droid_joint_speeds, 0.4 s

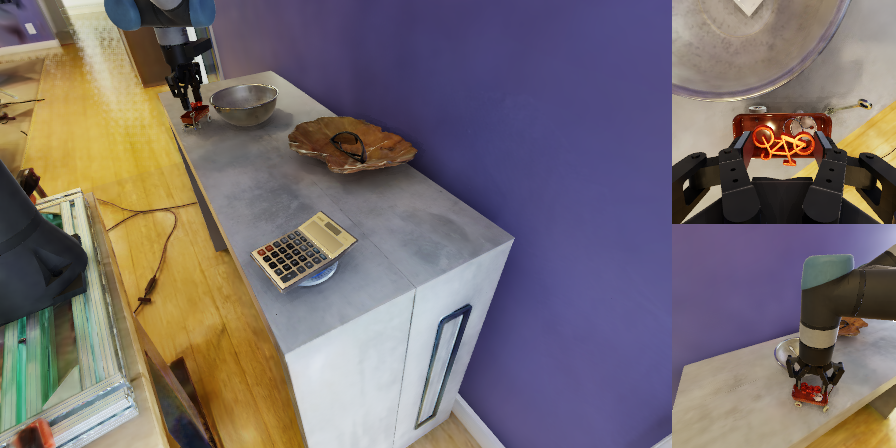R joints -137 -53 93 -130 -90 88, 386 545 73, 0 0 -100, -70 -71 0, 53. Camera 197 -531 436, 39 66 -64, 84 -54 -4

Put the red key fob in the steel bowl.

[-0.23, 0.03, -0.28, 0.25, 0.00, 0.65, 0.50]
